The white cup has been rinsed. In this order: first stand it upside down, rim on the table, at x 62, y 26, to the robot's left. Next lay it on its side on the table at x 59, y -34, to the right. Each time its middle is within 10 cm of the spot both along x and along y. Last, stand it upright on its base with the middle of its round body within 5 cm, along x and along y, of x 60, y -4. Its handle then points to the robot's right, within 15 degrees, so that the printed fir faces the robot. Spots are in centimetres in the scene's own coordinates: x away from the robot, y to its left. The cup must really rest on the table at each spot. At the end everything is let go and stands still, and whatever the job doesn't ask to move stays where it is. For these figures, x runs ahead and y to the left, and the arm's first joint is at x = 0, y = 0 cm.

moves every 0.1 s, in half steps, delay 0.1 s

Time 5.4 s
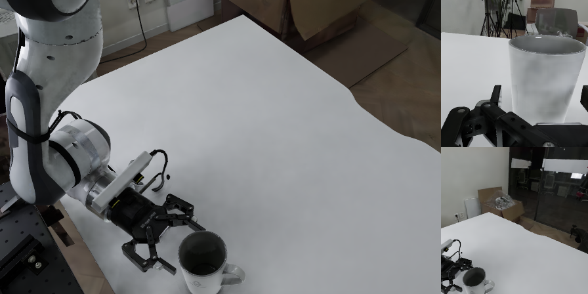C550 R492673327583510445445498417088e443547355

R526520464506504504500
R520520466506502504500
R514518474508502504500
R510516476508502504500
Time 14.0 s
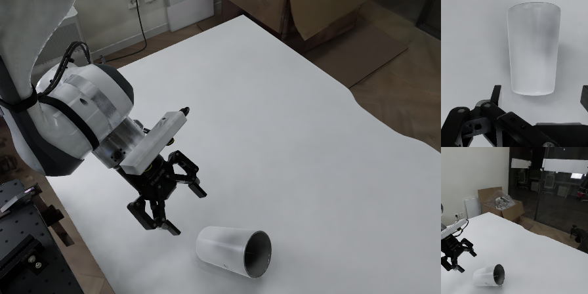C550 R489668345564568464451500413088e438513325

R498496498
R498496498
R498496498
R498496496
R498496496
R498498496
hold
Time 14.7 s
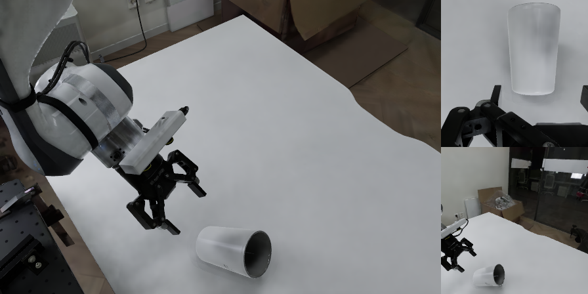C550 R489667345564568464451500413088e438513325

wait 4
R512516498
R520530496
R538550488
R552572480
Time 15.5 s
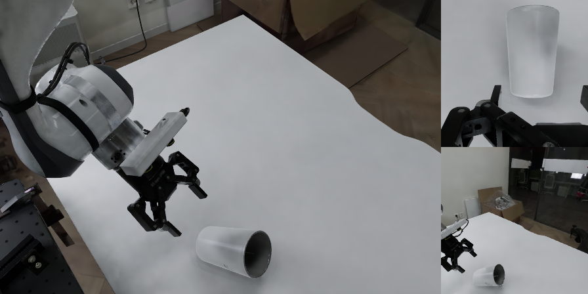C550 R491668343565567464452499412088e440514325

R558582478
R560586476
R554580480504506500500
R550572486506504500500
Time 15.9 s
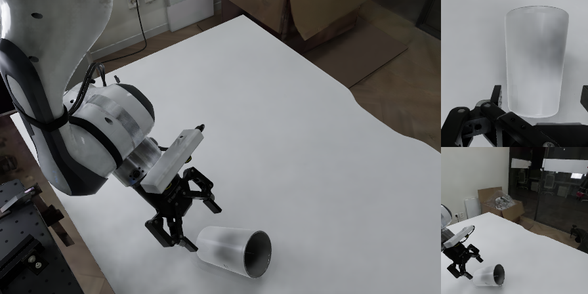C550 R499676338565567464453498412088e446519328

R542562492506504500500
R536554494506504500500
R530546496506504498500
R524540498506504498500
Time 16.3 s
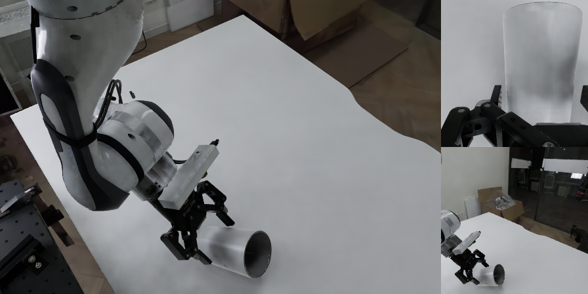C550 R504681336565567464453498412088e451524329

R518536500506504498500
R514532502506504498500
R508526504506502500500
R502520504
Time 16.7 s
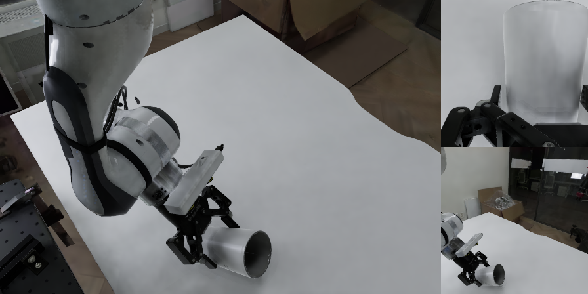C550 R506683335565567464453498412088e453525330

R502518502506502500500
R502518502506504500500
R502518502506504498500
R502516502504504498500
R502516502504504498500
R502516502
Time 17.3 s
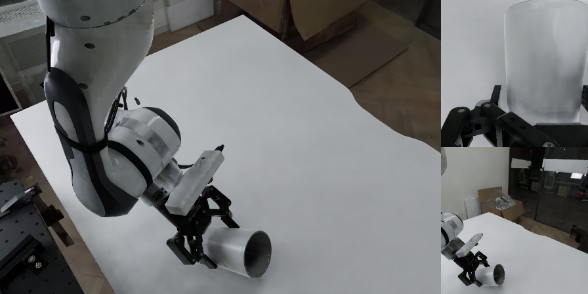C550 R506683335565567464453498412088e453526330

R502516502
R504514502
R502510504
R502506504
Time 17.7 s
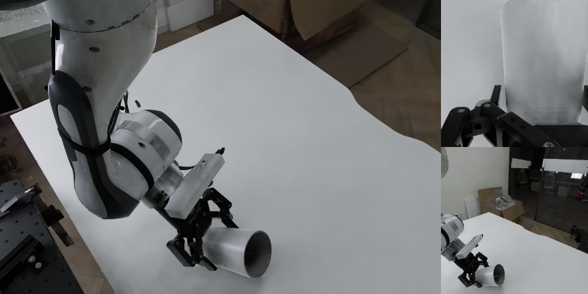C550 R506685335564567464451499413088e454527330

R500500504
R500496502
R500494500
R500494500
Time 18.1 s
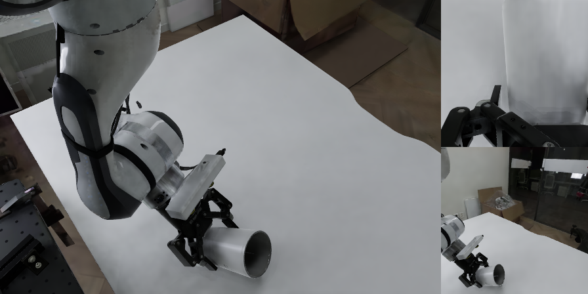C550 R506686336564568464451500413088e455528330

R500494498
R502494498
R502494498
R500494498
R500496498
R500496498
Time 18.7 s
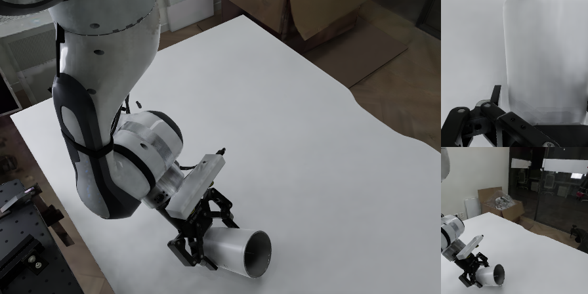C550 R506685336565567464452500413088e455527330

R498496498
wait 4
R498498498500500500460
R500498498500500500460
R500498500500500500460
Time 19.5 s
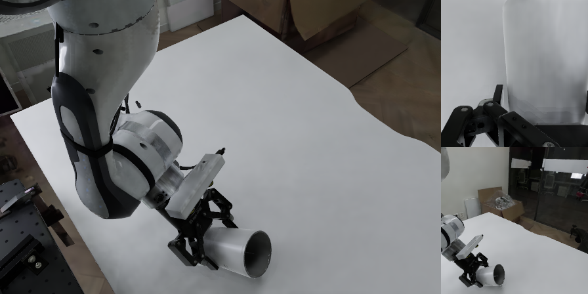C550 R506685335565567464452500413075e454527330

R500500500500500500460
R500500500500500500460
R500500500500500500460
hold
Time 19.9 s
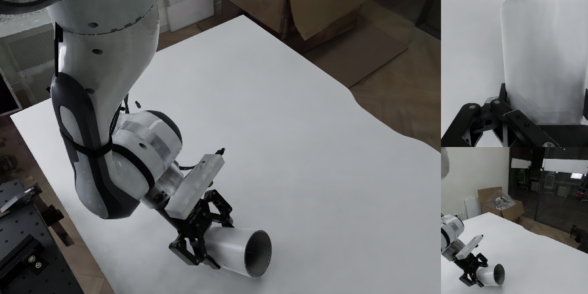C550 R506685335565567464452500412075e454527330

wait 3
R498494498
R494490496
R498468502502500500490
R502446508
R502410530508500506490
R498382548512498514490
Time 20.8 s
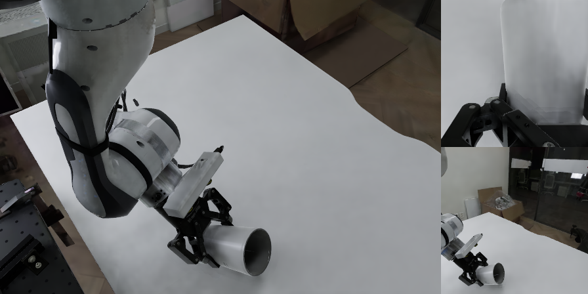C550 R506681336565567465452501412075e451523327

R484380572518498534490
R474388588522498550490
R482402608528496556490
R494416624534494558490
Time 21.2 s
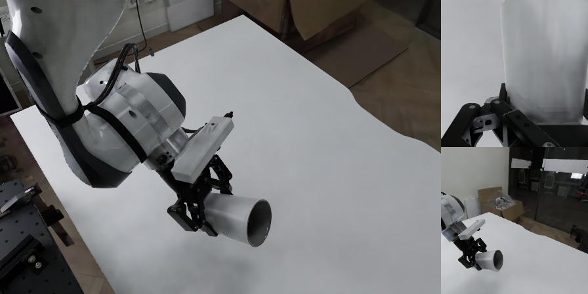C550 R503666348550582472451500413075e444513318

R488446624534492562490
R482472620534492562490
R488490592526492546490
R486500594528492548490
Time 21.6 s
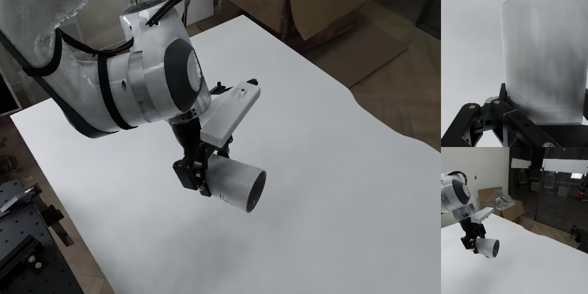C550 R499659362523596484452497412075e441509311

R482504604530494554490
R484502624536496564490
R488500634538496566490
R492498640540496568490
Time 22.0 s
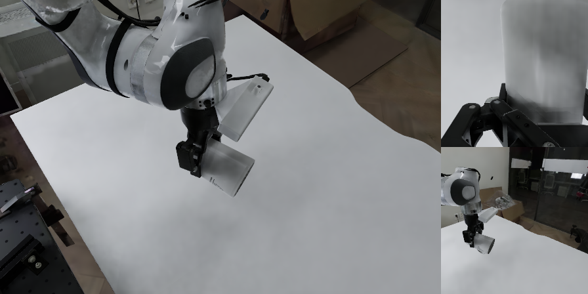C550 R493658374495600497454495411075e447511309

R494500644542496568490
R494504644544498570490
R494506644544500572490
R494508644546500572490
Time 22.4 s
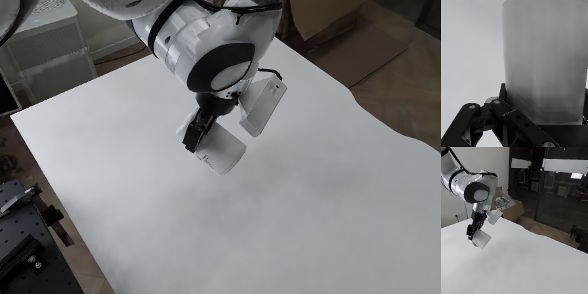C550 R489658389464593511457494410075e460521307

R496510646546502572490
R492514648546502572490
R490516648546502574490
R490520642544504570490
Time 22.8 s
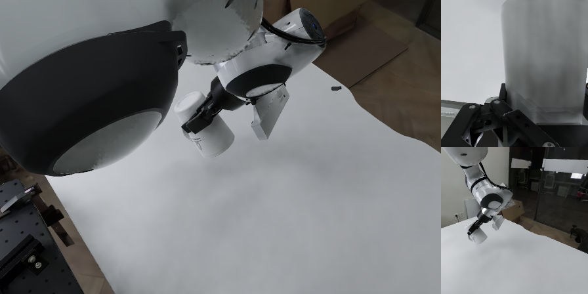C550 R484659405436573524459495409075e475539307

R494524636542504568490
R498530622538504560490
R498532614534504556490
R498534600530504546490
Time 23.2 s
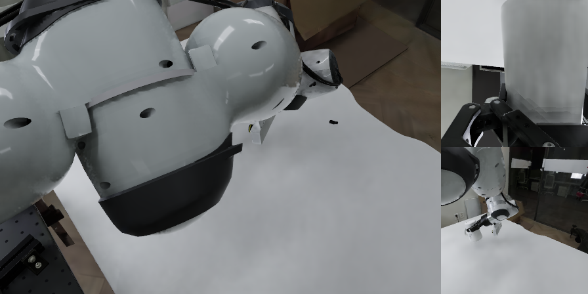C550 R480662419419548532461496408075e484562311

R498534590528504540490
R498534574522504532490
R498534562518502524490
R502532544514502516490
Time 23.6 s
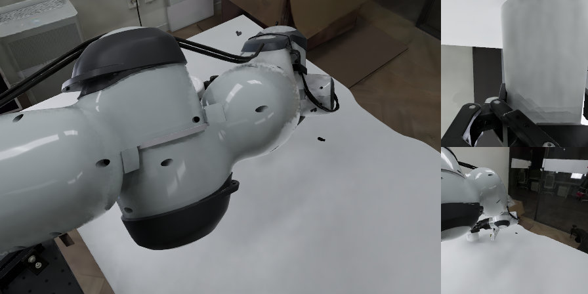C550 R478667427412533535462497408075e484579317

R504530532510502510490
R506528524510502508490
R506526516508502506490e482536536
R506526514508502504490e482530536
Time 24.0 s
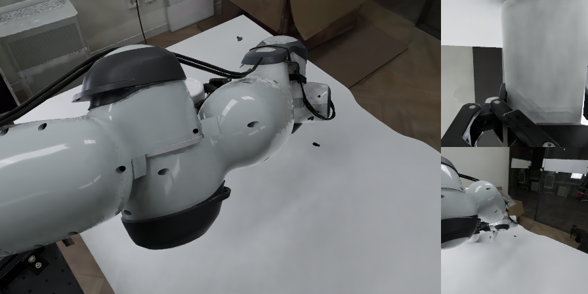C550 R478671429411530535462497408075e483585320

R504528512508502504490
R502518514508500502490
R500510516508500504490
R500510516506500504490
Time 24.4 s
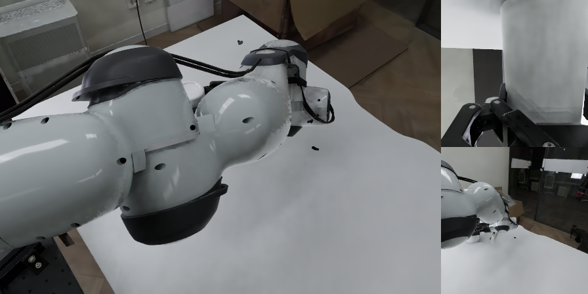C550 R478672429411530535462497407075e482586322

R500510514506502504490
R502510512506502504490
R502510512506502504490
R502510512506502504490
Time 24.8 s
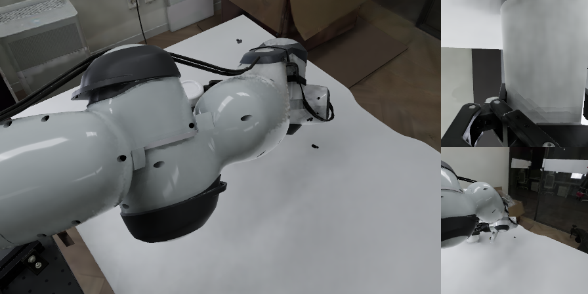C550 R478672430411530535463498407075e482587323

R502510512506502504490
R502510510506502502490
R502508508
R504508504
